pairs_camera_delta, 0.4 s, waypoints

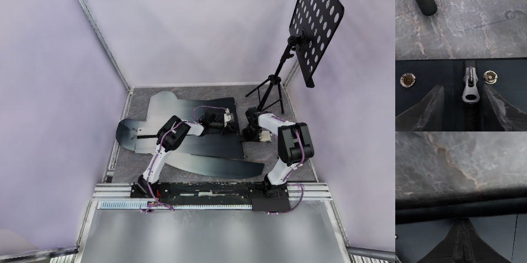R 262 58 1013, 0 52 86, -10 85 -51, 0. L 219 -11 1045, 98 11 19, 0 86 -51, 26. Camera 944, -3 -50 -87

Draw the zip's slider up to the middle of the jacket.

R: position x=+8 y=+5 z=+1 rotation rx=-0.9 ry=+1.9 rz=-0.4 | L: position x=+3 y=+4 z=+1 rotation rx=-0.7 ry=-0.7 rz=+0.0 grip=+1
